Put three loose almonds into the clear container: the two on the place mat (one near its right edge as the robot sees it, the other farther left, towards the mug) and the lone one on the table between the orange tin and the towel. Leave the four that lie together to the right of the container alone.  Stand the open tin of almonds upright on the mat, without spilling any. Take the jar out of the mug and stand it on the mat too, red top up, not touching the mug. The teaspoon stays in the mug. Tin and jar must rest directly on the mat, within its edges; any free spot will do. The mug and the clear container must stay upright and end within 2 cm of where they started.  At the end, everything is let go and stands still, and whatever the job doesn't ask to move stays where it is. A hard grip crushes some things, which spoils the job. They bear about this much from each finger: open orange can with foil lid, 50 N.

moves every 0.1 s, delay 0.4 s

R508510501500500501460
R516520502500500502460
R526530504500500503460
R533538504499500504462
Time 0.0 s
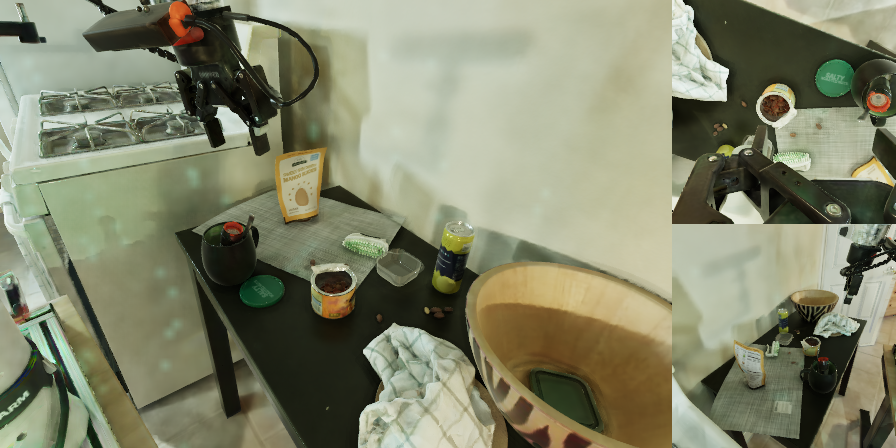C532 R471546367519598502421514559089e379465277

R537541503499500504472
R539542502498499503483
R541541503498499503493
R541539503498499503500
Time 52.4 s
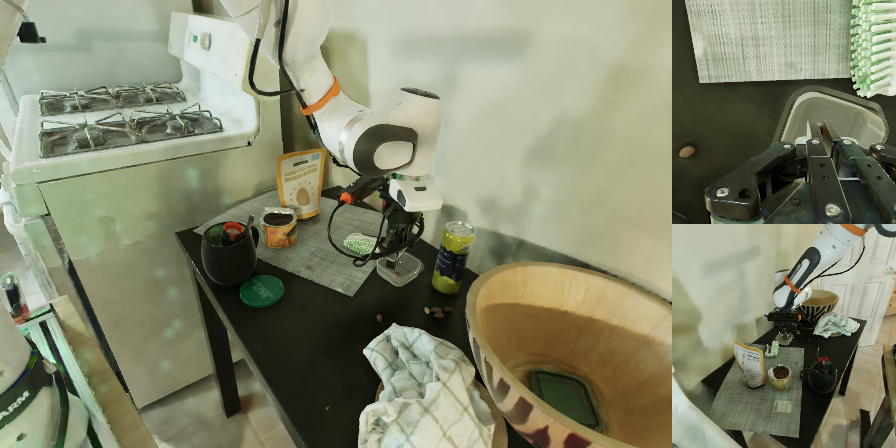C532 R535619401498600500553501585008e453483353

R511497504
R510497503
R509498502
R506499501
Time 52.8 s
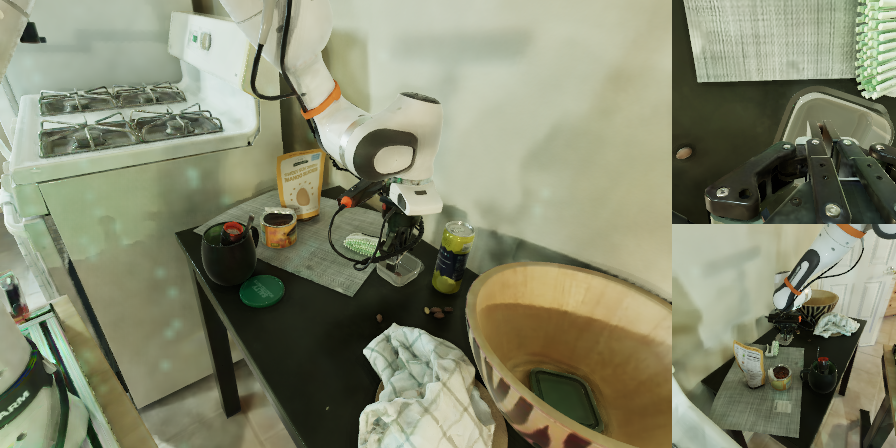C532 R535620401498600500553501585008e454484353

R503500500
hold
R498500499
R497499499
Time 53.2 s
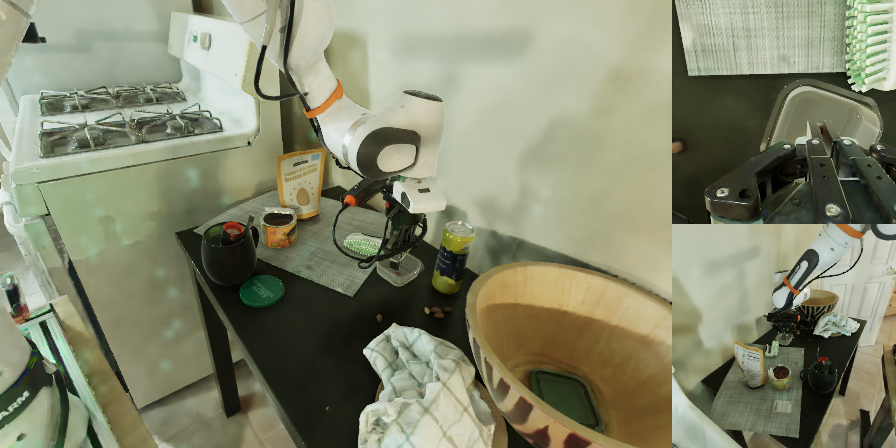C532 R538619402500600501552499585008e454485353

R497499499
R498498499
R499498499
R499498499
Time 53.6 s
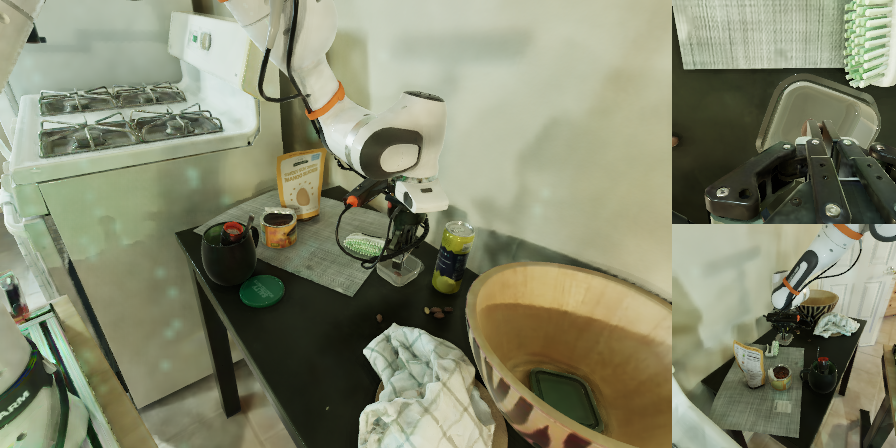C532 R538619402500600500551500586008e455485354

R499498499
R499498499
R499498499
R499498499
R499498499
R499498499
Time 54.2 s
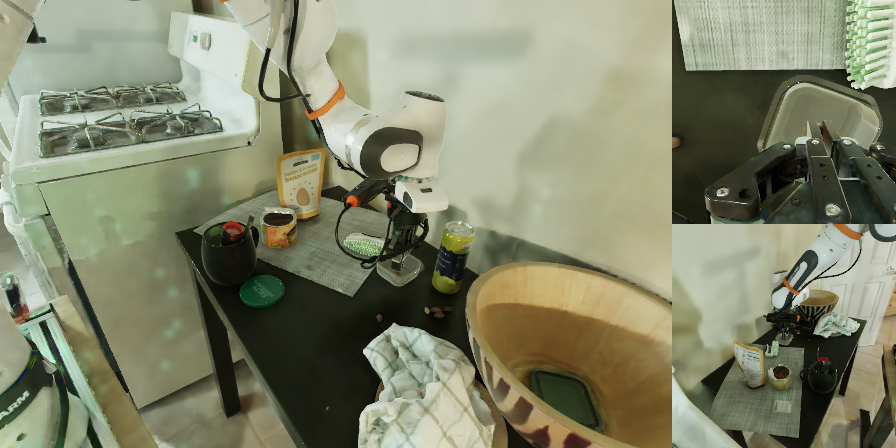C532 R538619402499600500551501586008e455485354

R499498499
R499498499
hold
hold
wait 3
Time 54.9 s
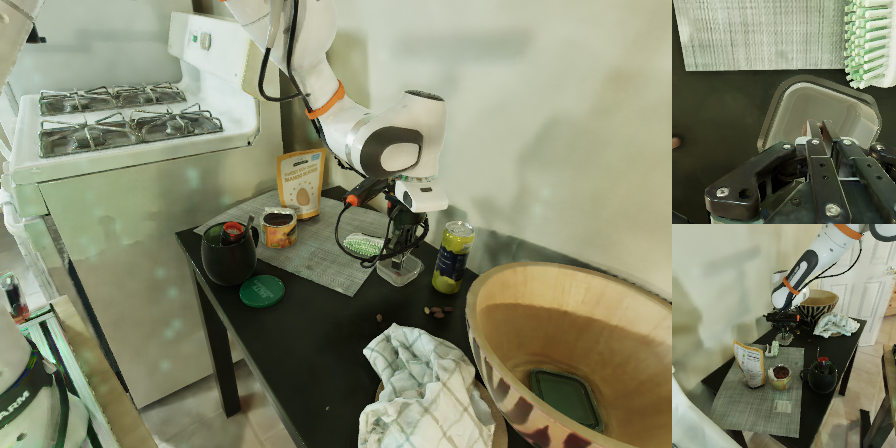C532 R538619402500600500552501586008e455485353

R499501499500500500514
R499501499500500500513
R499501499500500500512
hold
hold
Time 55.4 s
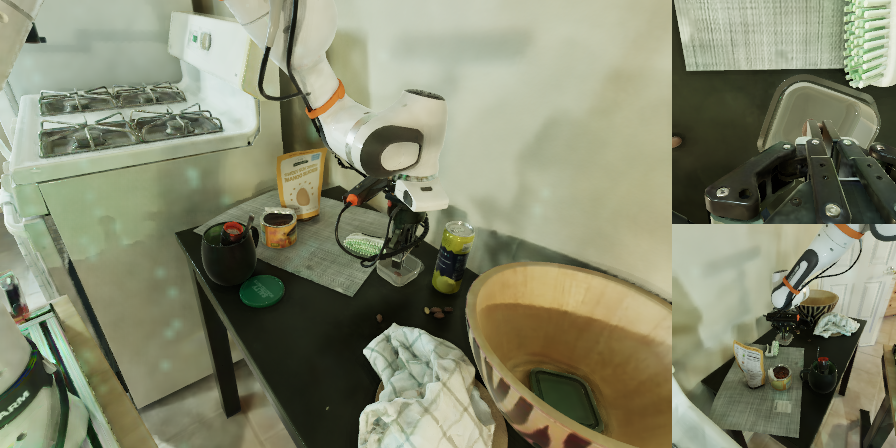C532 R538619402499600500552501585009e455485353

hold
hold
hold
hold
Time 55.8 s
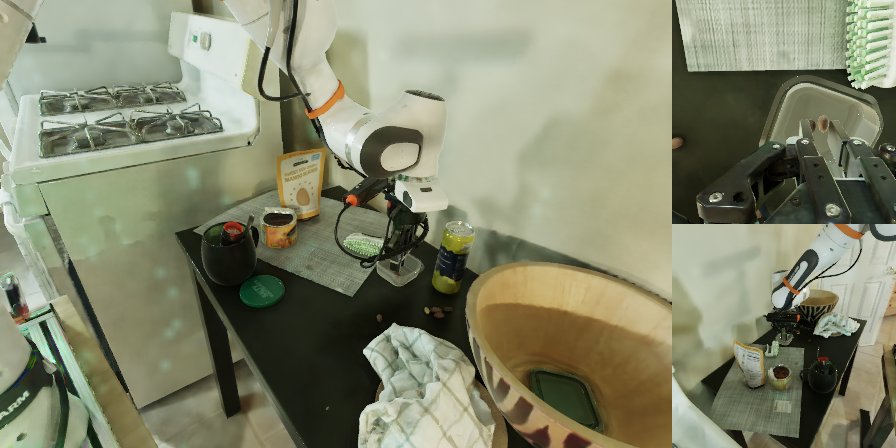C532 R538619401499600500552501585021e454484353

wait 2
R500487501
R500473501500501499500
R499453498500502500500
R496438494500504500500
R490447482499510501510
R485462473499515501510
R480489464499519501507
R477509459499520500500
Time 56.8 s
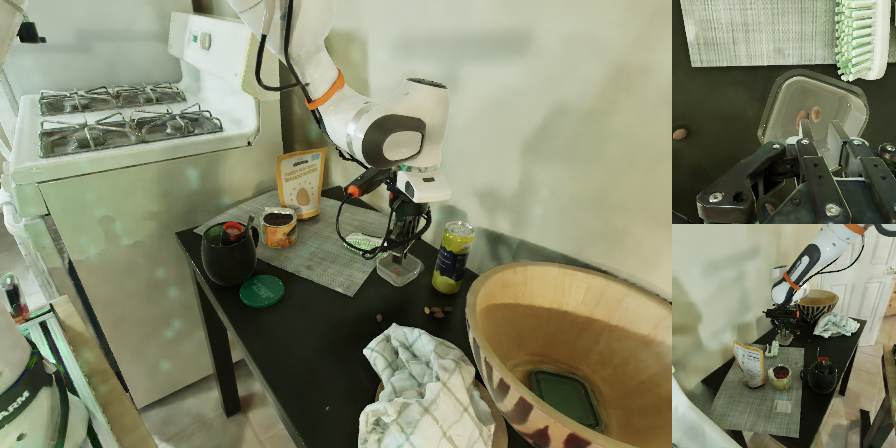C532 R539610402500600500553500585021e452480350

R481517466499517500500
R483521468500517499500
R484521469500518499500
R486518473501517498500
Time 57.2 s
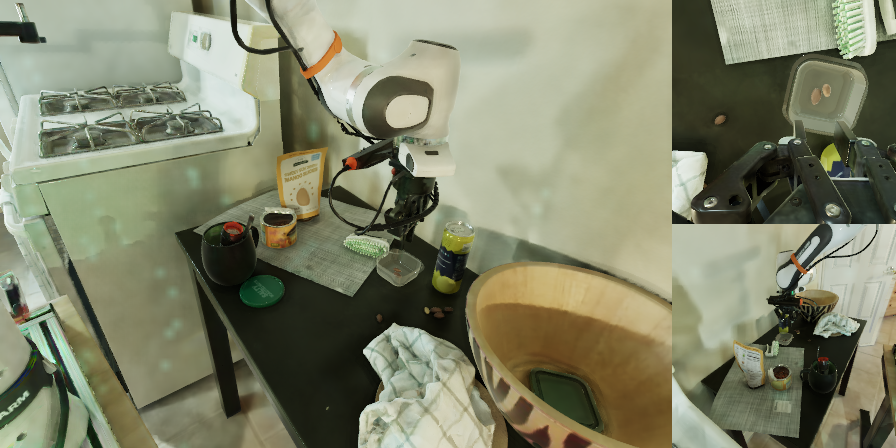C532 R536601392499600500566501575031e448473345

R486520472502517498500
R487520473502516498500
R488519474502516498500
R492514482502512498500
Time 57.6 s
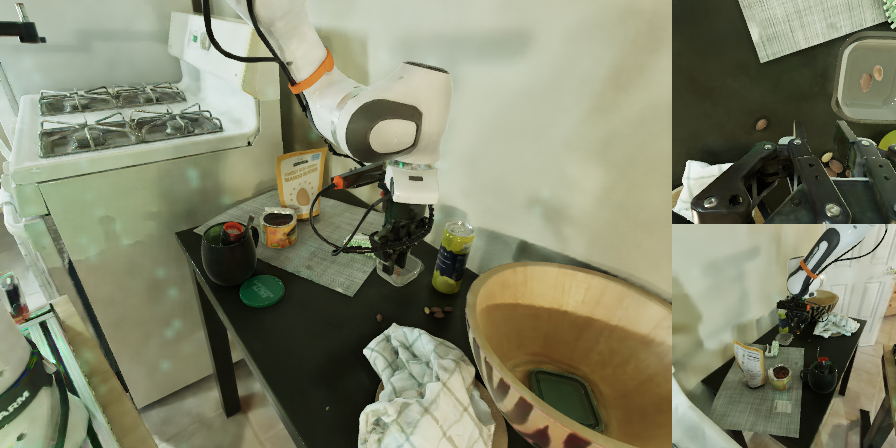C532 R531608381498600498578503563031e447471342

R496514489502511498500
R499514495502511498500
R502514498502510499500
R504515499502509498500
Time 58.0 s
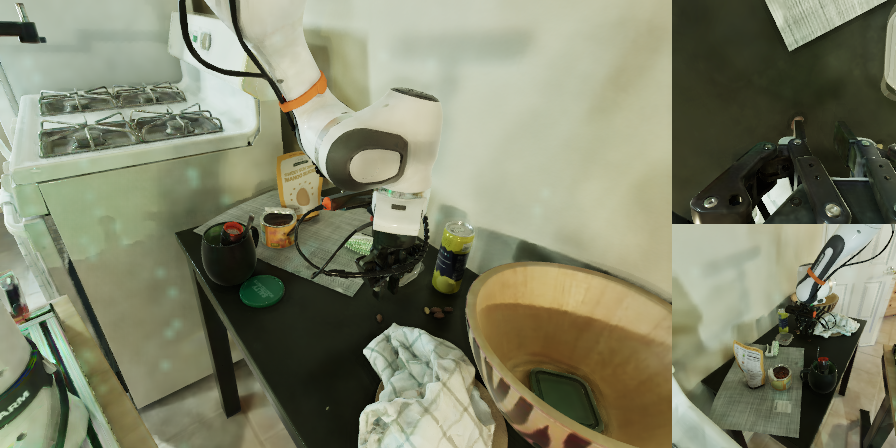C532 R527615371499600498586502552031e446471342

R507514501501507498500
R508514502501505498500
R509515503501504498500
R509516505501503498500
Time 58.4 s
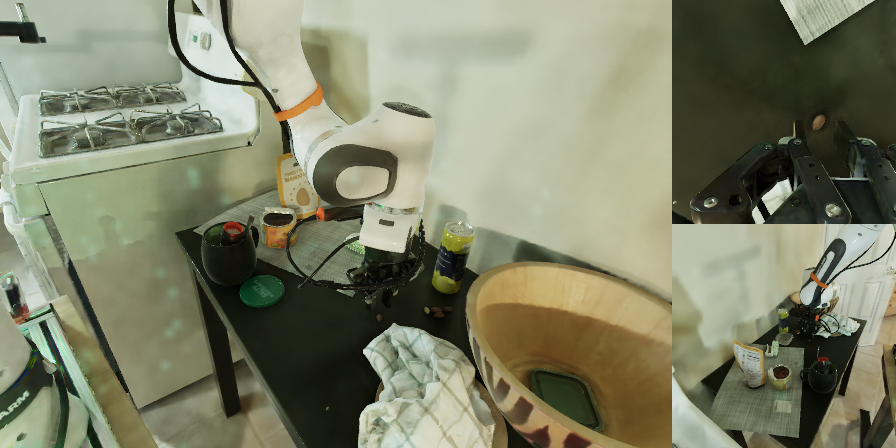C532 R524618369498600499590502545031e447471342

R509516505501503498500
R509517506501502499500
R510514506
R511511506
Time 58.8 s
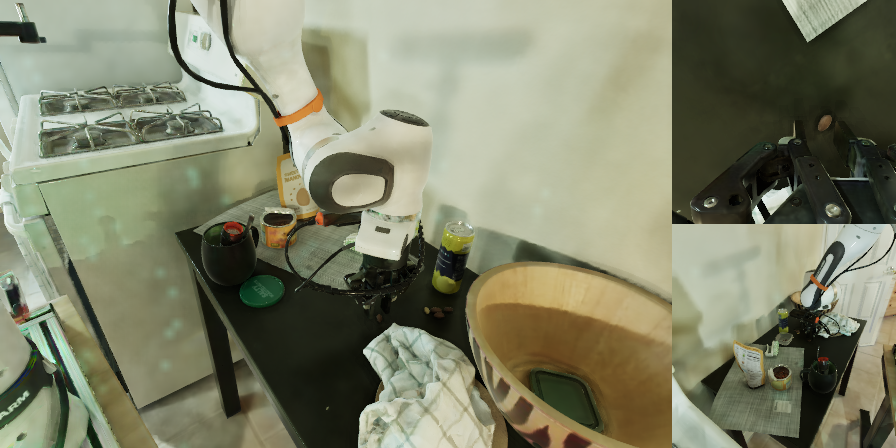C532 R524620368499600499591502542031e447472343

R512508506502502498500
R512506507502502498500
R512506507502502498500
R511506506
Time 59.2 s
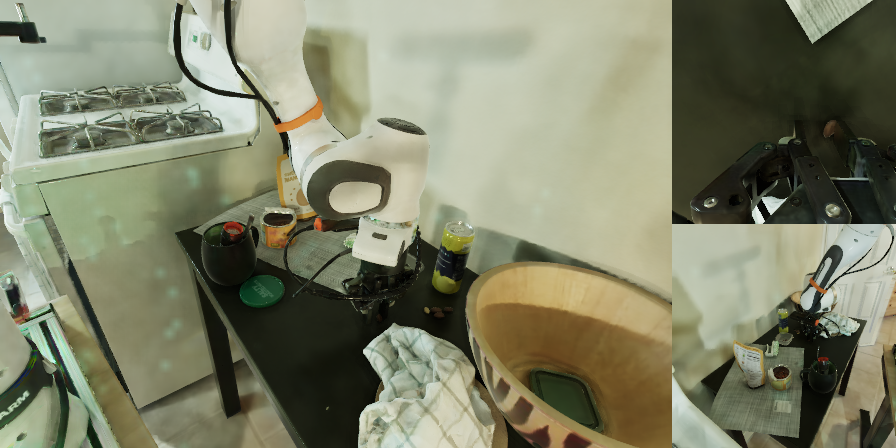C532 R523622368498600498591503541031e448473344

R509505504
R506504502
R503502501
hold
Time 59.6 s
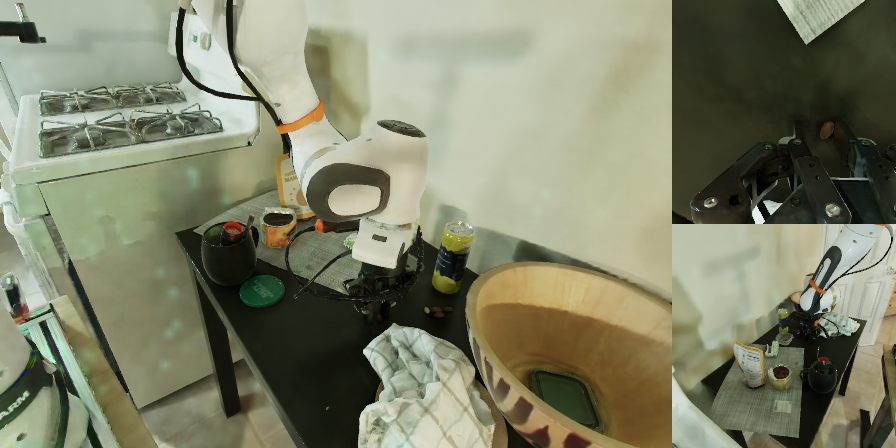C532 R525623369499600500592501539031e449474344

R500500500
hold
hold
hold
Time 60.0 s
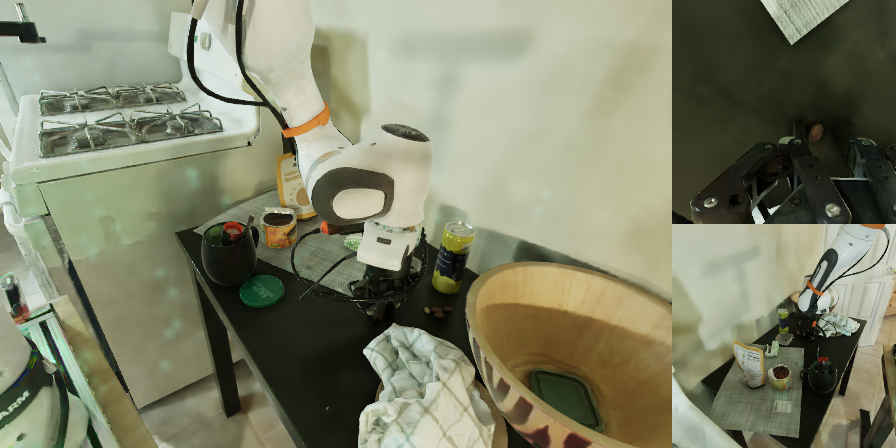C532 R527624369500600500592500539031e450475345

hold
hold
R498500499500501500469
R498500499500501500469
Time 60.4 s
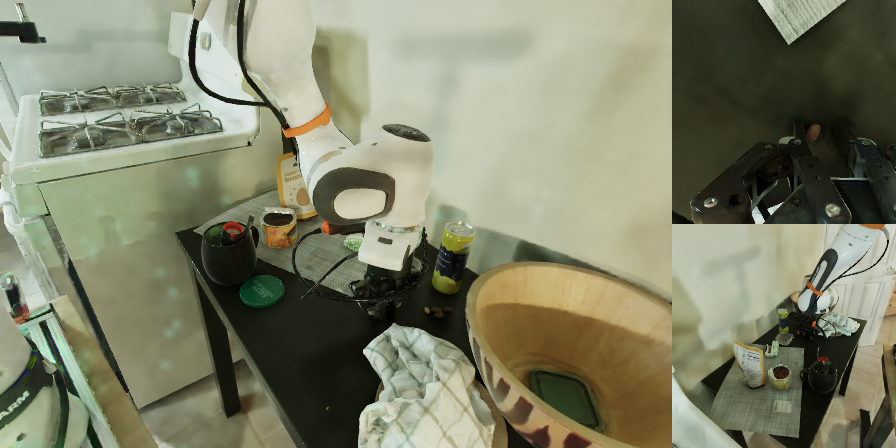C532 R527624370500600500592500539031e450475345

R498497499500501500474
R496495498500501500484
R496495498500501500491
R496495498500501500491
R496495498500501500491
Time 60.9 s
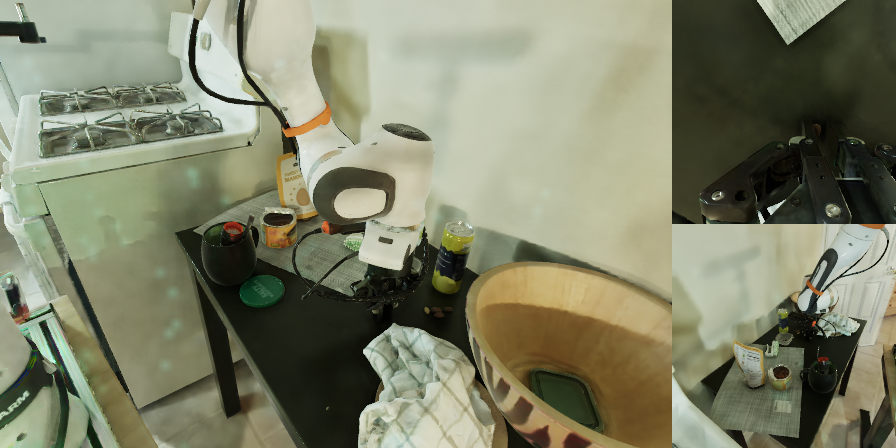C532 R527624370500600500592500539010e450475345

R496495498
R496495498
R496495498
R496495498
R497495498
R497496499
R498497500
hold
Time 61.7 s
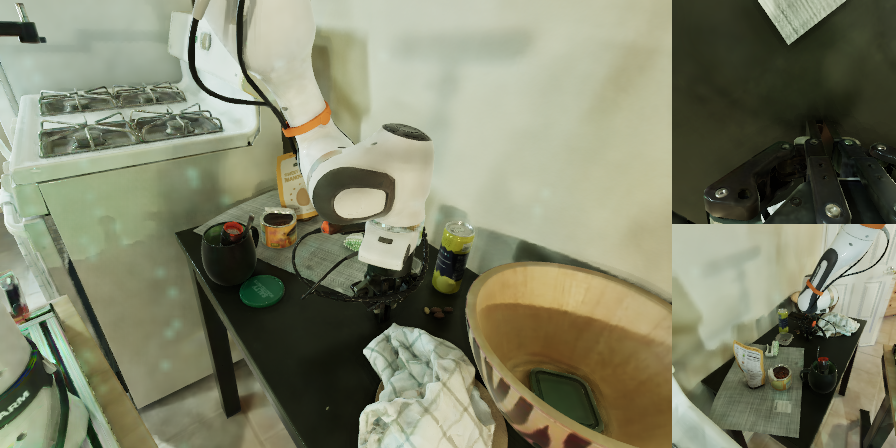C532 R527624369500600500592500539010e450475345

hold
hold
hold
R501501499
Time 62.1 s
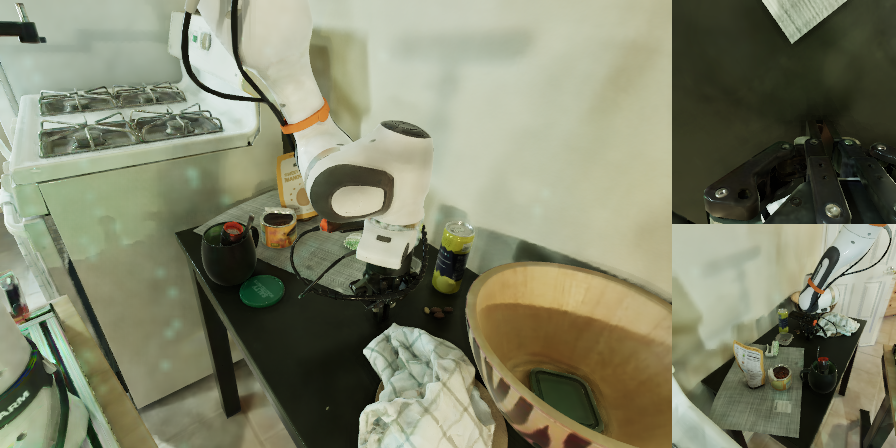C532 R526623369500600501592499538010e449474344

R502501499
R501501499
R501502499
hold
